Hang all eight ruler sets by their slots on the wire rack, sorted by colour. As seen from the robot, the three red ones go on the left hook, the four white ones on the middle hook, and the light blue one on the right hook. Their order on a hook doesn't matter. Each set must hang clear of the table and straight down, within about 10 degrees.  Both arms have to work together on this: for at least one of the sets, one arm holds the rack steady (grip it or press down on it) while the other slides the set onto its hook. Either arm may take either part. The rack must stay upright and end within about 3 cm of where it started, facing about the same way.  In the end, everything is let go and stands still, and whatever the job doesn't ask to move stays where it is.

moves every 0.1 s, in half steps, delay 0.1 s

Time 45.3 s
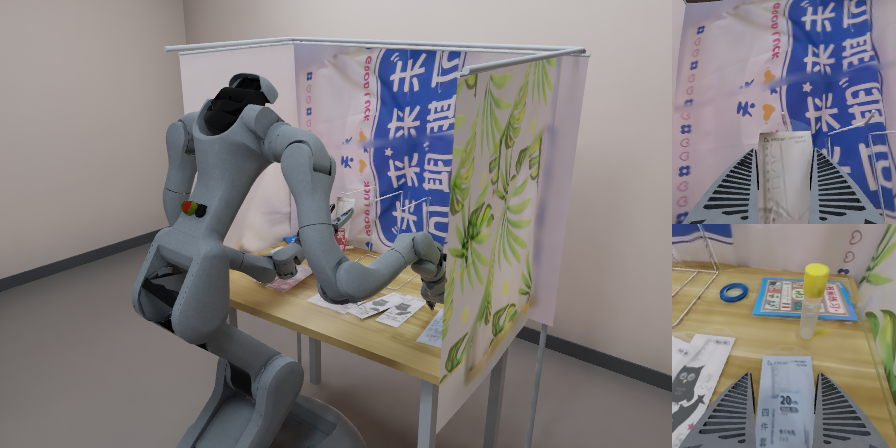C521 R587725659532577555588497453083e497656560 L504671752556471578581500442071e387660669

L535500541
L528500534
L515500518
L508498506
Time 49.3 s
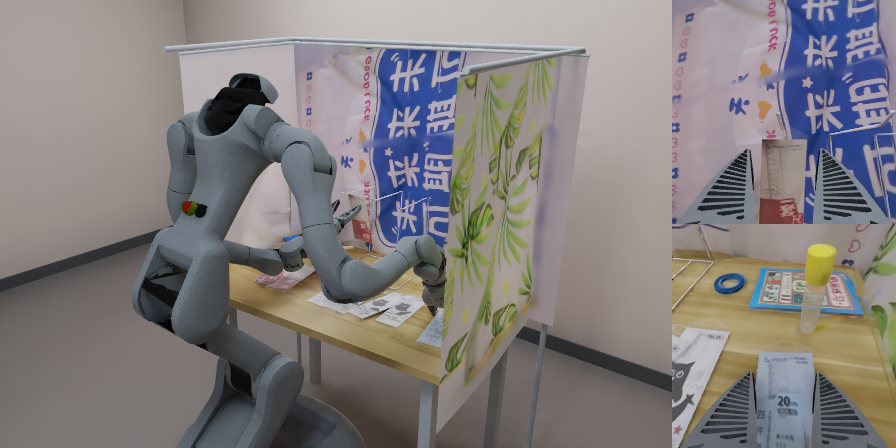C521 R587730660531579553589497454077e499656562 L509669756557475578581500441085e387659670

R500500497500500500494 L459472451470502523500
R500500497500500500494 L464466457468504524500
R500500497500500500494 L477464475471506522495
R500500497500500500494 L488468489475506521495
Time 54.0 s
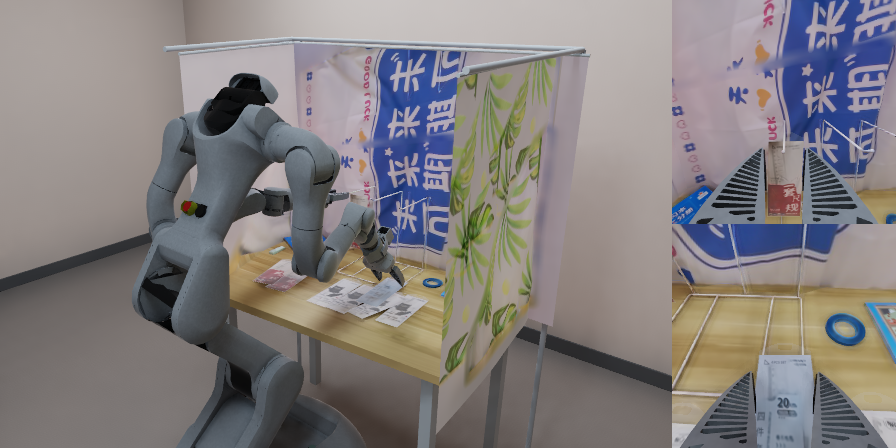C521 R548728717536579550583497445079e476658606 L502657749562516577578499438050e371657659

R502512499
R502506499
R502504499500502500495 L501500504
R502504496500502500495 L504500507
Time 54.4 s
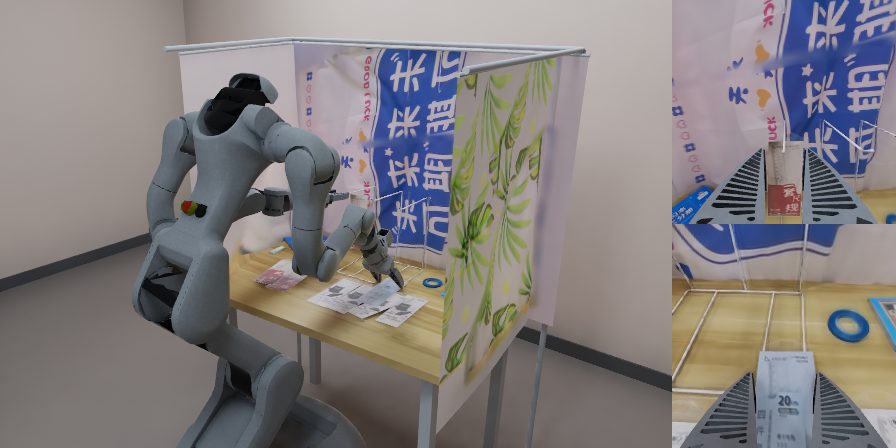C521 R548730717535579550583497445078e476658606 L502657749562515577578499438050e371657659

R500504494500500500494e509504489 L507502512
R502504493499500498494e511504488 L512506514
R497486484503500495494 L510506515
R486470478508500494495 L509504514
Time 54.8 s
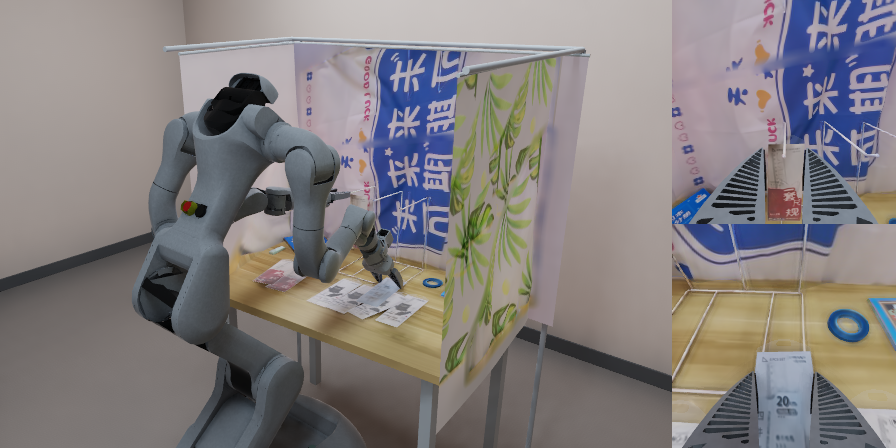C521 R548729717536579550583497445072e476659603 L503657751562515577578499438050e373657660

R482448466517502489495 L508504509
R481432459524502482507 L506504508
R482430460530502477500 L504504505500500500495
R486432462535502476500 L501504502500500500495
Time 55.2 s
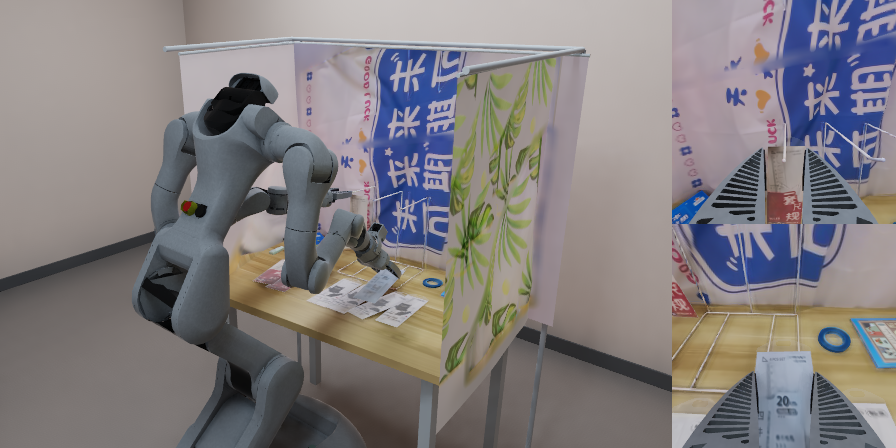C521 R546716713544566561583497444072e469659588 L505657753562515577578499438049e374658661

R489432465536500475500 L500502500500500500494
R486432468536500475500 L500502500500500500494
R486432470536502475500 L500502500500500500494
R487434469538502476500 L500500500500500500494
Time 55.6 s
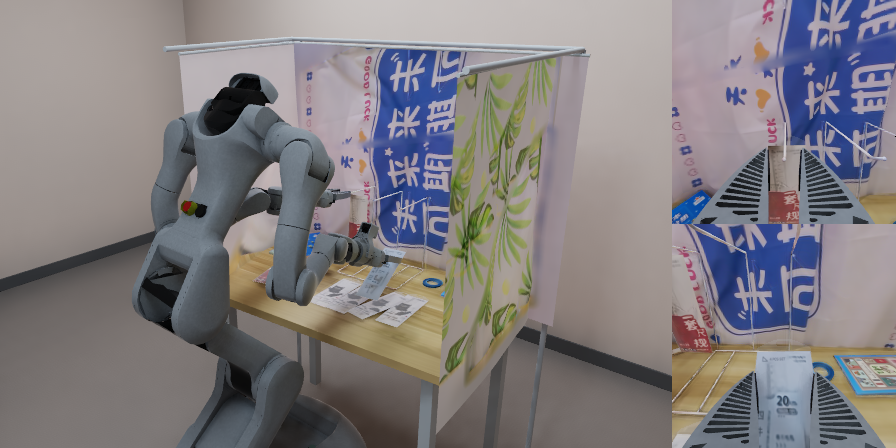C521 R545699708555538574581496442072e462656566 L505657753562515577578499438039e374658661

R489432468538502476500 L500500500500500500494
R491430468538502476500 L500500500500500500494
R496432477539502475500 L500500500500500500494
R506430485539502475500 L500500500500500500494
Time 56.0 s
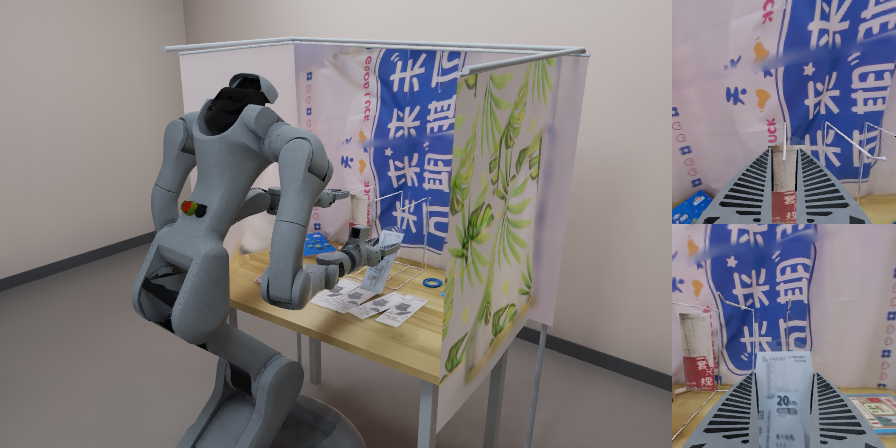C521 R543683702559507580581497441072e461653559 L505657753562515577578499438029e374658661

R516436500534502479500 L500500500500500500494
R523442512530502480500 L500500500500500500494
R524456516524502485500 L500500500500500500494
R524466516518502490500 L500500500500500500494
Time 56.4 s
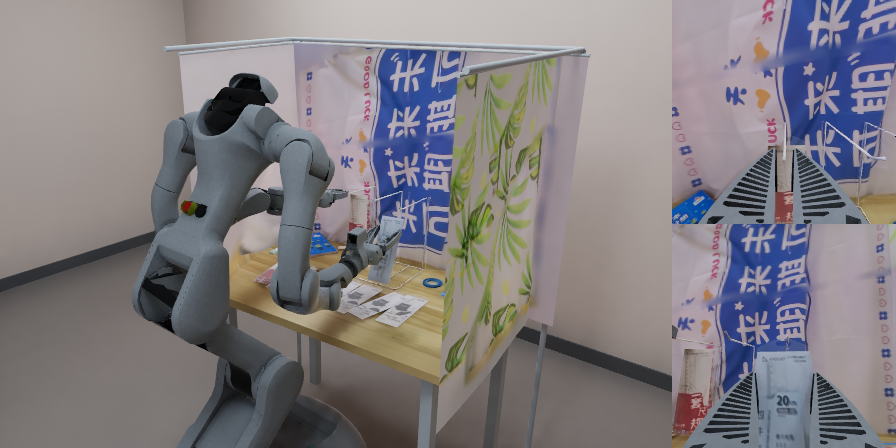C521 R544672703558480579580497441072e465657565 L505657753562515577578499438019e374658661

R518480509510502497500 L500500500500500500494
R513492500 L500500500500500500494
R509498495 L500500500500500500495
R510500494 L500500500500500500495
